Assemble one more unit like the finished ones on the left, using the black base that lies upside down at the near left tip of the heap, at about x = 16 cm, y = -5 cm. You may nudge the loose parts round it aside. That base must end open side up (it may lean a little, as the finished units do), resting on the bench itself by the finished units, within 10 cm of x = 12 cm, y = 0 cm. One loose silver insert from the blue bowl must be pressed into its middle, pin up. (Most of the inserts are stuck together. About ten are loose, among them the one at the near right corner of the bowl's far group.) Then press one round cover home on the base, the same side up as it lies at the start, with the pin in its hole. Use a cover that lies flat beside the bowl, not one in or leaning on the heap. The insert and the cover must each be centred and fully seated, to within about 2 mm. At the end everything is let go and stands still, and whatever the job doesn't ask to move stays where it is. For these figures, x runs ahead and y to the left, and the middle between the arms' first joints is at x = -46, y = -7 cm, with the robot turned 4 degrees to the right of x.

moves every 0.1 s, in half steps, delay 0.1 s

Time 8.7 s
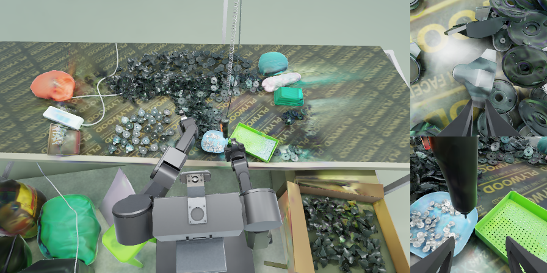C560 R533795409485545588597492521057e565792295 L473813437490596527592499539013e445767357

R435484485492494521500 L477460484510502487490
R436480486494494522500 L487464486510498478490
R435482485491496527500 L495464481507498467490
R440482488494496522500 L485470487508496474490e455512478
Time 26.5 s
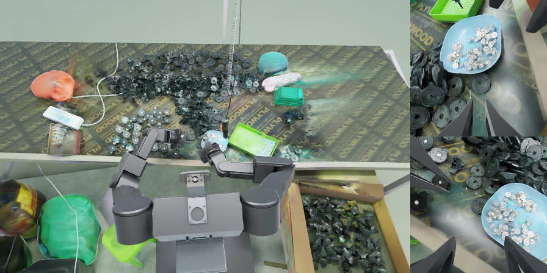C560 R500792400467569564589500546054e587755362 L479799414574565516490535407013e403763347

R552498474 L540502498511508504500
R541494477501496503500 L549496498511510502500
R547490474502494504500 L548504505516510509500
R584498470 L561506503517512510500
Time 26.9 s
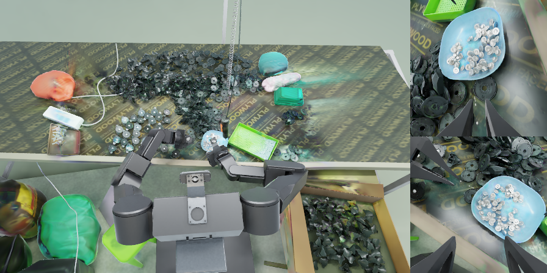C560 R510791396464567565588500548054e598752355 L485802416570569519483543411013e406762349

R558502480 L549498498511508504500
R543494481499498502500 L545498498511508504500
R548492477500496504500 L545504505517508507500
R584496475e572458431 L562508501517512510500
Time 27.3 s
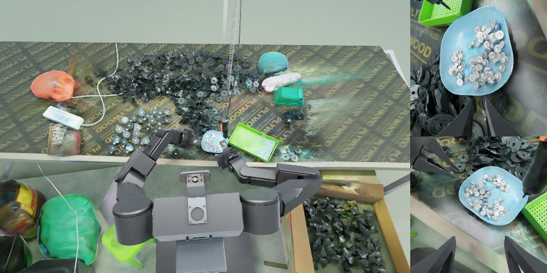C560 R520790392463567564587501550054e609747347 L492804417566571524475550417013e410762353

R560500484e547472451 L548502497511510504500
R546498480499500502500 L544502500510508503500
R548492477502496504500 L542512511515506511500
R578496476 L561510505514510508500
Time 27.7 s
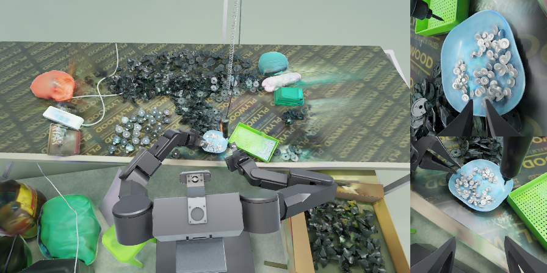C560 R531789389462566565586501550054e618741338 L499805419563573528467557425013e415762356

R560500484 L551506499509508505500
R519496490 L534512506505504503500
R498498492 L528516516505502503500
R497500494 L532516512
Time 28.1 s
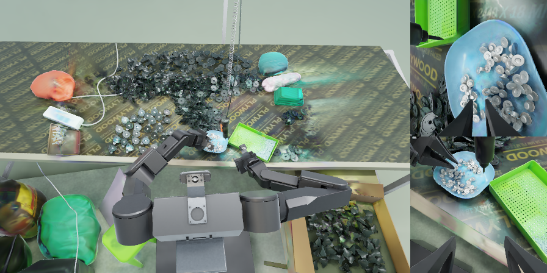C560 R541789388465567566587498549054e625733332 L507807420561573531462561431013e421761359

R497500494 L532512509502502501500
R499500495 L524510507
L518510506501500503500
L516506505
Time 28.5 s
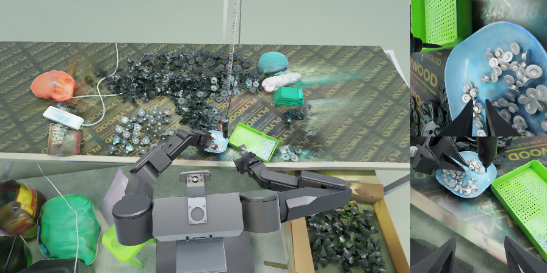C560 R541789387464567565587499549054e625733332 L512810422560573531460562432013e425760361

L517506503
L513510505
L510512506
L511510504
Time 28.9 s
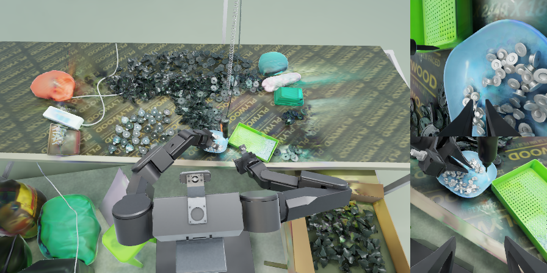C560 R541789387464567565587499549054e625733332 L513811424560573532460562433013e427760362

L510504503
L510500499
L507498500
L508498498
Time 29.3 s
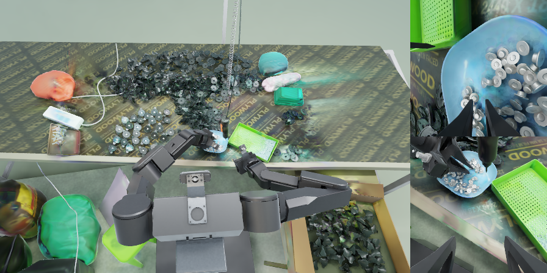C560 R541789387464567565587499549054e625733332 L513812424560574532460562432013e428760362

L507498500
L507498500
L507498500
L505500499
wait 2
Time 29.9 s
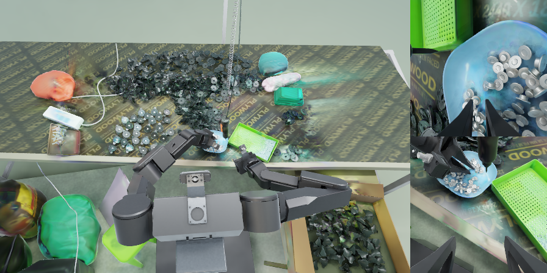C560 R541789387464567565587499549054e625733332 L514812424560573532460562433013e429760362

hold
L501500505
L505500512
L505498515
L505502512
L503508506
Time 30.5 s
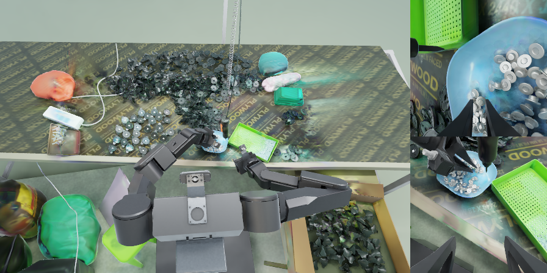C560 R541789387464567565587499549054e625733332 L515812426560573532460562433013e430759363

L499510502
L500504500
hold
hold
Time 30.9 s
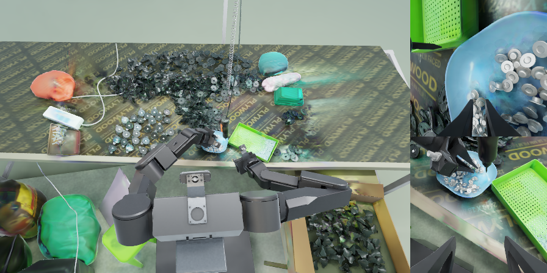C560 R541789387464567565587499549054e625733332 L515813427560573532460562432013e431758364

hold
L499504502
L498508503
L500510504
L501508505
L502506504
